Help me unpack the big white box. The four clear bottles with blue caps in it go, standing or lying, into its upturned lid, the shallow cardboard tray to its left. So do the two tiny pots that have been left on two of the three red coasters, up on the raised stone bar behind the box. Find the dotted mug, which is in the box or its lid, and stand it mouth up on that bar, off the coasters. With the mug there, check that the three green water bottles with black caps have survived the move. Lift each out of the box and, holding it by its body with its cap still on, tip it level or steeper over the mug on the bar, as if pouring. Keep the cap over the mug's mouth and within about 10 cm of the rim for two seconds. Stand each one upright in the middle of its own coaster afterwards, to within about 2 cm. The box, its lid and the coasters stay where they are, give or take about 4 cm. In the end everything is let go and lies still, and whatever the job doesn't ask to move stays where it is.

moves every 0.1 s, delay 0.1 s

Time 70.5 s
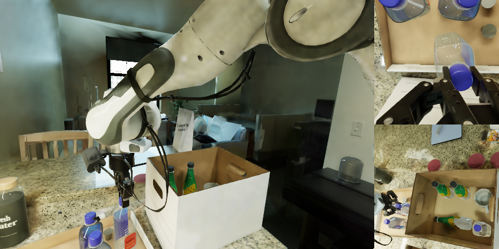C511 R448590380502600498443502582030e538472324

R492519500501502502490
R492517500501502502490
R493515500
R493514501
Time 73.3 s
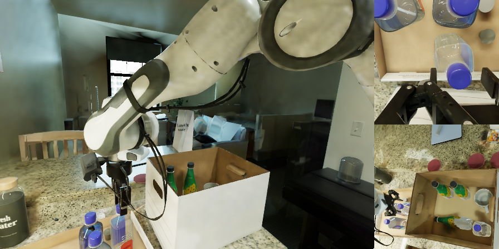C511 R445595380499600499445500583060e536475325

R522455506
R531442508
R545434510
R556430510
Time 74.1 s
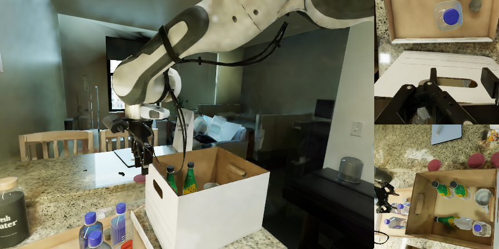C511 R462565390500600501444500583060e554459324

R585489516499473500500
R588501519499468500500
R589509522499466501500
R588514523499466502500
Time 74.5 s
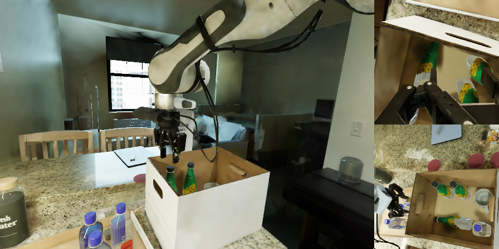C511 R482560397502600500429502570060e567452325

R586517522500470503500
R585518521500474503500
R584519519501481503500
R582519518501486503500
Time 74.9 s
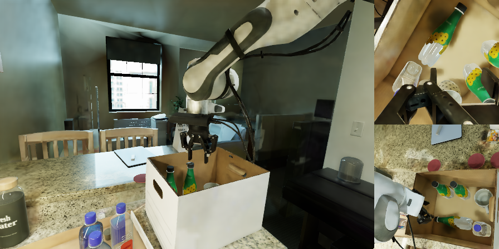C511 R510565408503600499411503546060e579448327

R580521516501490503500
R578522515501492503500
R569525513501493503500
R560528511501494503500
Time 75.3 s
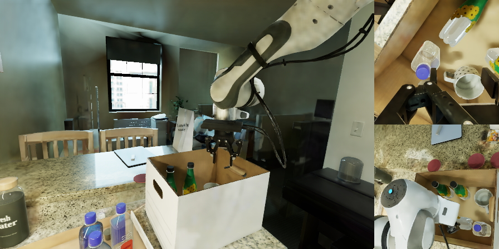C511 R534571416502600498409503541060e587447328

R544528506501495502500
R531528503501495502500
R516526500501496502500
R508524499501496501500
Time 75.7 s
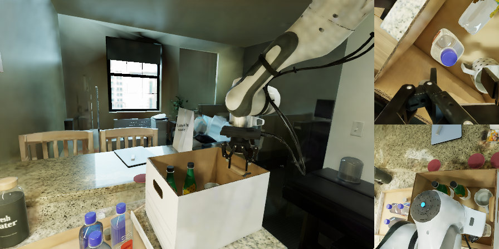C511 R548576420501600498408502539060e589447329

R504518498501496501500
R502513498502497501500
R501509498502497501500
R501507497501497502500
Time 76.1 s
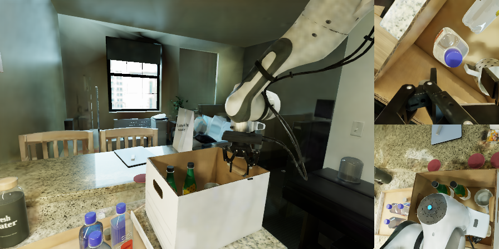C511 R550581420502600499408502539060e586447331

R501506496501497502500
R501506496501497502500
R501505496
R501503497
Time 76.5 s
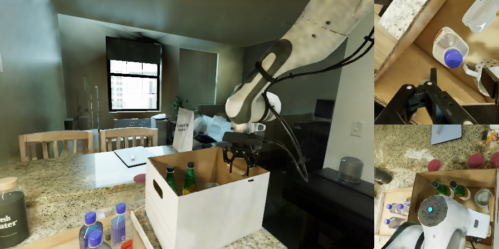C511 R550582420501600500407501537060e585447331

R500501498
hold
hold
R499498499
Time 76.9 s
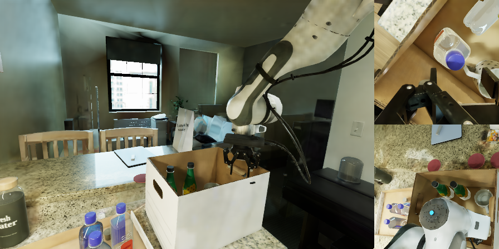C511 R550583419501600500407501536060e586447331

R499498499
R499498499
R499498499
hold
hold
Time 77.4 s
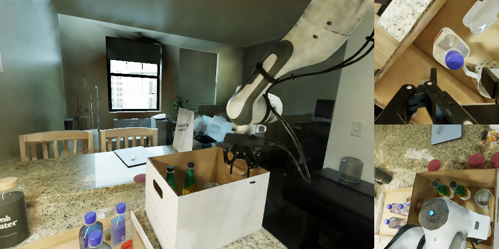C511 R550582420500600500407500536060e586447331

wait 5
R500505500
R500509500
R500518500
R500527501
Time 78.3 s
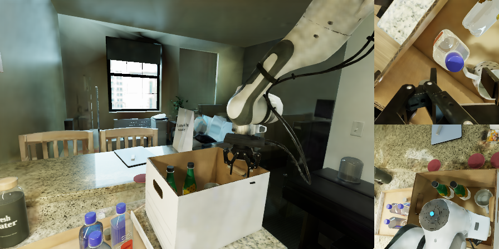C511 R550583418499600499407500536060e586447331

R501534503
R502538505
R502534507501499497500
R503529508501499497500
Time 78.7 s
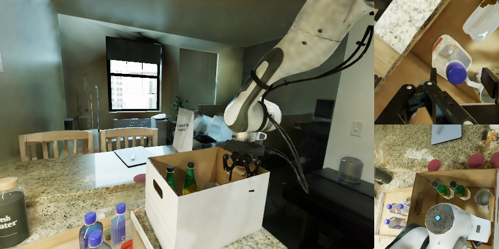C511 R549589417497600498407498537060e581449332

R503520509501499497500
R502512510
R501506510
R499503511
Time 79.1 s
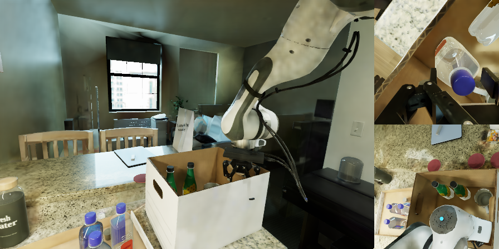C511 R550596416499600498407500536060e575451335

R499503511
R500503509
R500504506
R500503503
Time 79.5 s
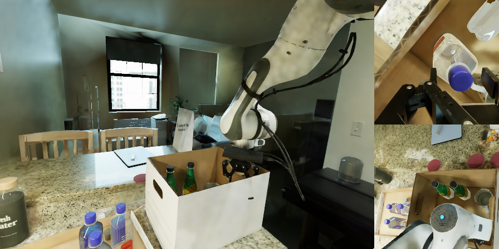C511 R550596418500600499407500536060e574452336

hold
hold
hold
R500498499
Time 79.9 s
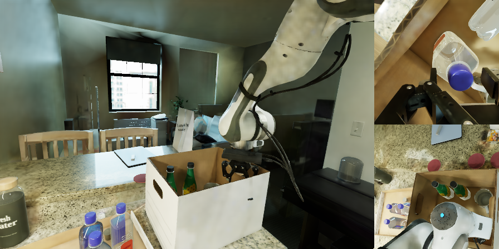C511 R550597419501600499407501536060e573452336

R500498499
R500498499
R500498499
R500498499
R500498499
R500498499
R500498499
R500498499
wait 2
R501500498
R501501498
R502501498
R502501498
R501501498500500500460
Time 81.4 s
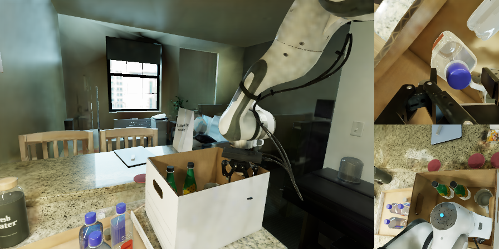C511 R549596419500600499407501536060e573452336

R501501498500500500460
R500500499500500500460
R500500500500500500460
R499499500501500500464
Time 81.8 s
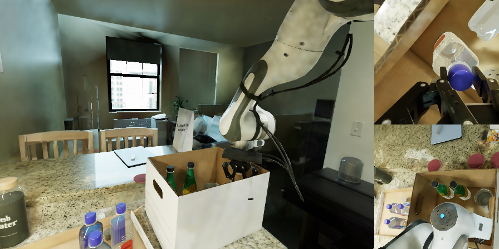C511 R550596419501600499407501536036e573452336

R500499500501500500470
R500499500501500500470
R500500500500500500470
R499500501
